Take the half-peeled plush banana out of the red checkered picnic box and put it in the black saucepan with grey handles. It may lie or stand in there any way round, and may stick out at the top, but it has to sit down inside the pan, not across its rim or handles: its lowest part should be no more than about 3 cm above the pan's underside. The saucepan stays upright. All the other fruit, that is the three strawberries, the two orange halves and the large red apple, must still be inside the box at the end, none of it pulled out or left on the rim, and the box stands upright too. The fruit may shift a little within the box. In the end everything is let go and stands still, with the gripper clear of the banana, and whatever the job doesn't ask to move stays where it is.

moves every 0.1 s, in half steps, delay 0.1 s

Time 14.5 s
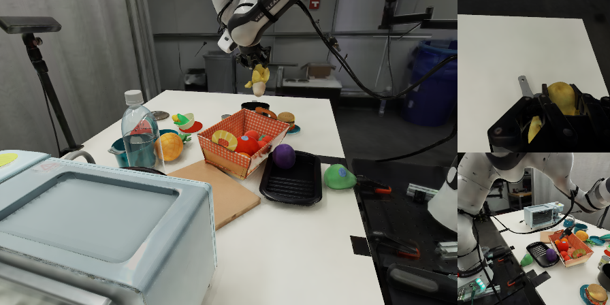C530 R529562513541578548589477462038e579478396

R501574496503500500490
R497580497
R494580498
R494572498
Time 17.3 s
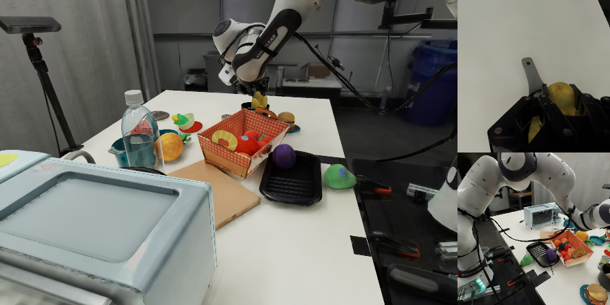C530 R529587511540578549590477462038e574486398

R504498498
hold
hold
hold
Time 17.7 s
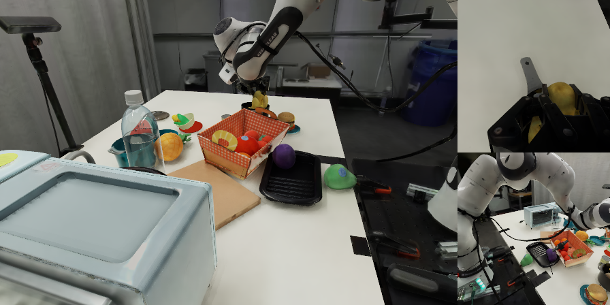C530 R529587511540578548590477462038e574485398

hold
hold
R499500502501500498530
R499500502501500498530
R499500502501500498530
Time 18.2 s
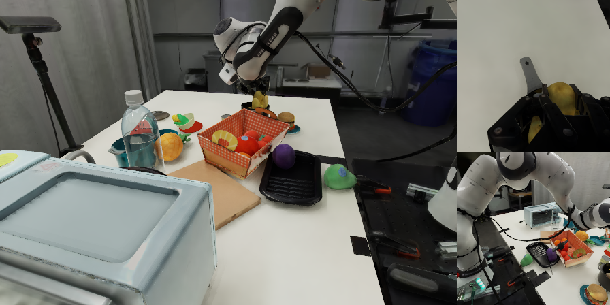C530 R529587511540578549590477462045e574485398

R499502502500502500523
R500502500500502500514
R500502500500502500505
hold
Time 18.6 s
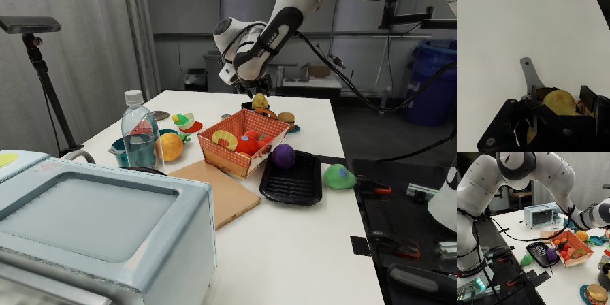C530 R530587511540578549590477462068e574485398

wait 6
R492488493
R488476487
R480452477
R475430468
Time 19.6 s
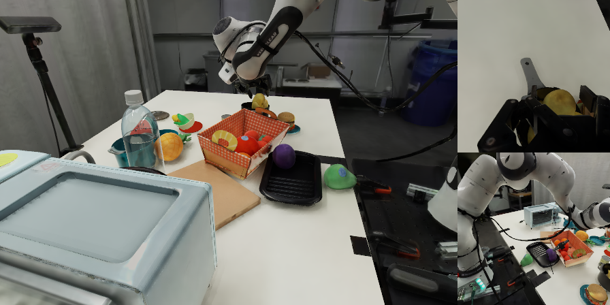C530 R528585511540577549590477462068e575484397

R475402462
R476382461
R485378466
R491380471
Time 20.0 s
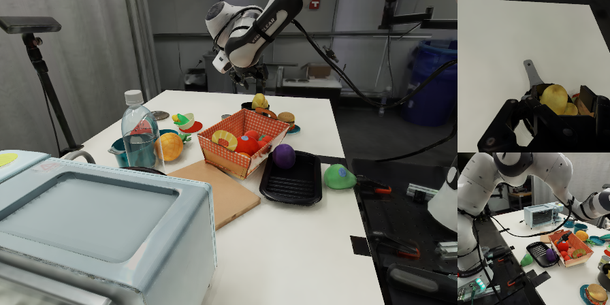C530 R524571507541577549589479460068e577480395

R497400479
R500416484498494496500
R504448490498494496500
R505470491498494496500
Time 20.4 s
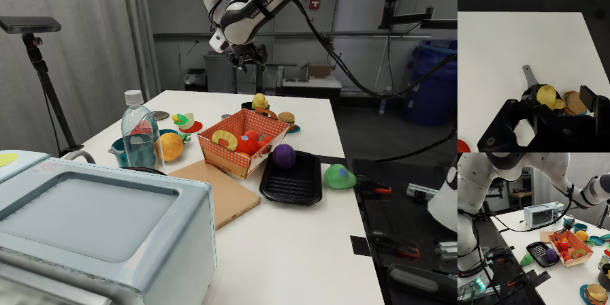C530 R523558505540578548589479460068e580476393

R505486494500494494500
R505492494500494494500
R505492494500496494500
R505492494500496494500
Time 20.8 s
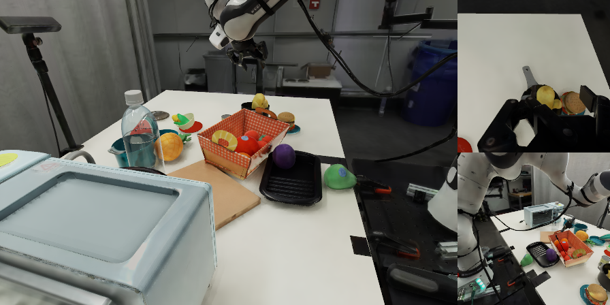C530 R523558505540578548589479460068e580475392

R504492493498496496500
R502494494
R503494497
R503496497
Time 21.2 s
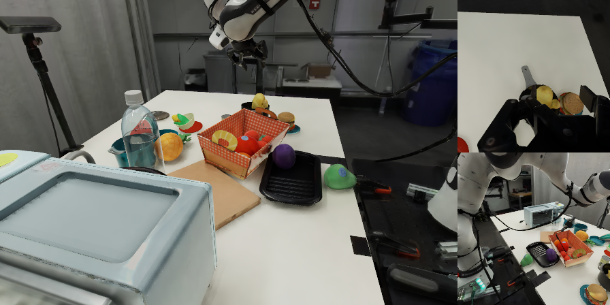C530 R523557504541577549590477462068e580475392

R504498498
hold
hold
hold
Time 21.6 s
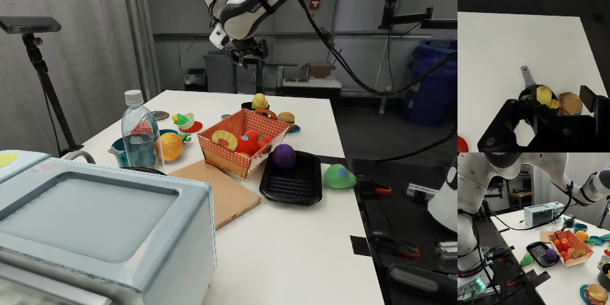C530 R523556504541577548590477462068e581474392

hold
hold
hold
hold
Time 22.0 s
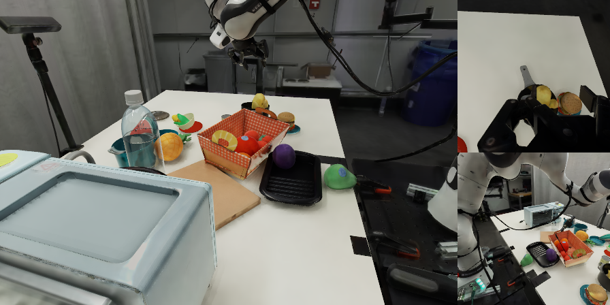C530 R524557504541578548589477462068e581474392

hold
hold
hold
hold
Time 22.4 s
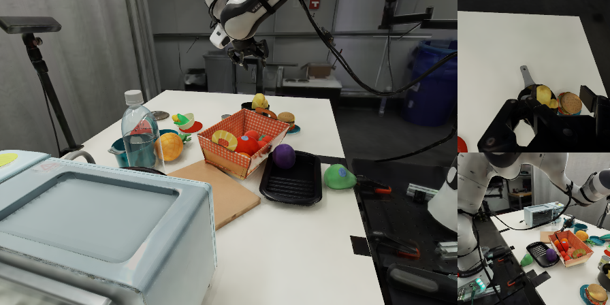C530 R524557504541578548589477462068e581474392

hold
hold
hold
hold
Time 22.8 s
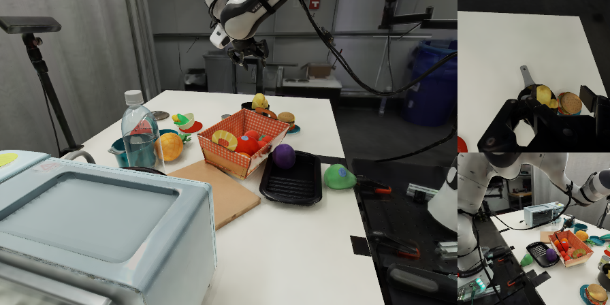C530 R524557504541578548589477462068e581474392

hold
hold
hold
hold
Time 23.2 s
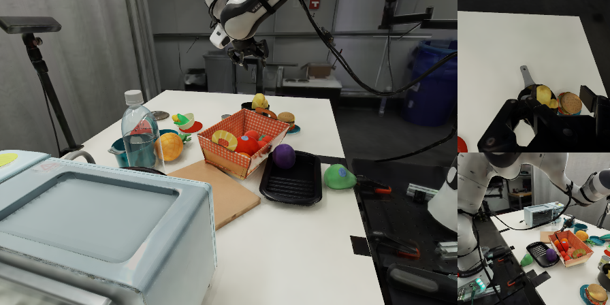C530 R524557504541578548589477462068e581474392

done
